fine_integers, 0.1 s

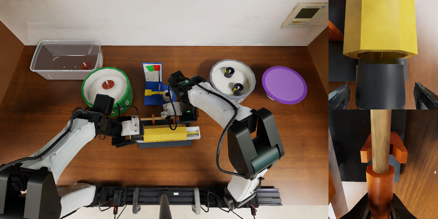R 312 -90 74, 0 -7 -100, 100 8 0, 19. L 227 124 85, 3 -56 -83, -100 -7 1, 64. Camera 43 1 785, 39 1 -92, 1 -100 0
31229,-8961,7367,21008,22656,-820,1949,22686,12403,8470,19589,-18148,5884,6413

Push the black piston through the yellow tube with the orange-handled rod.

31240,-8981,7368,21001,22644,-826,866,22950,11996,8720,19458,-18090,5970,6418
